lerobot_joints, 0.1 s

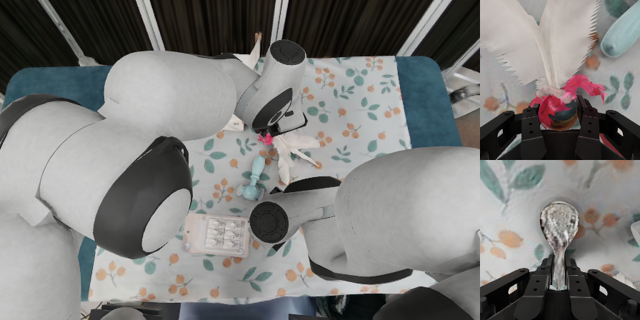R joints 25 11 -6 -156 -90 160 -77, 354 -138 24, 32 -27 -91, 66 75 1, 12. L joints -19 40 -11 -103 12 142 73, 570 -61 31, 0 0 -100, -44 90 0, 40. Camera 152 -10 844, 36 3 -93, 9 -100 0
{"right_j1.pos": 24.6, "right_j2.pos": 11.4, "right_j3.pos": -5.5, "right_j4.pos": -155.6, "right_j5.pos": -89.8, "right_j6.pos": 159.5, "right_j7.pos": -76.9, "right_grip.pos": 14, "left_j1.pos": -18.6, "left_j2.pos": 39.8, "left_j3.pos": -10.7, "left_j4.pos": -103.3, "left_j5.pos": 11.6, "left_j6.pos": 142.1, "left_j7.pos": 73.1, "left_grip.pos": 47}

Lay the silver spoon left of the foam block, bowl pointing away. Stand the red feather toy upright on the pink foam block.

{"right_j1.pos": 24.6, "right_j2.pos": 11.4, "right_j3.pos": -5.5, "right_j4.pos": -155.6, "right_j5.pos": -89.8, "right_j6.pos": 159.5, "right_j7.pos": -76.9, "right_grip.pos": 0, "left_j1.pos": -17.6, "left_j2.pos": 37.9, "left_j3.pos": -11.7, "left_j4.pos": -103.4, "left_j5.pos": 10.0, "left_j6.pos": 139.7, "left_j7.pos": 73.7, "left_grip.pos": 0}
